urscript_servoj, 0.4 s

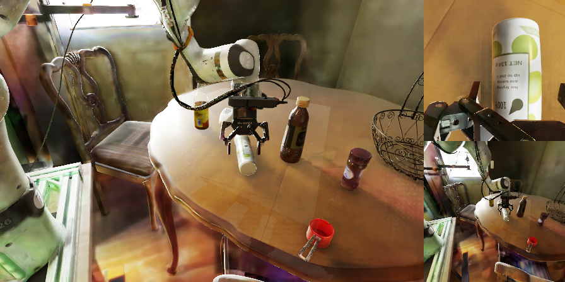R joints 41 46 -21 -97 -8 120 -40, 556 142 25, -19 -47 -86, -93 37 0, 88. Camera 228 -396 483, 31 78 -55, 93 -37 1
servoj([0.7135, 0.8108, -0.3690, -1.6996, -0.1352, 2.0937, -0.7031])
rq_move(0)

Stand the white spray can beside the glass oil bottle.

servoj([0.7080, 0.8419, -0.3680, -1.6674, -0.1171, 2.0990, -0.6977])
rq_move(1)
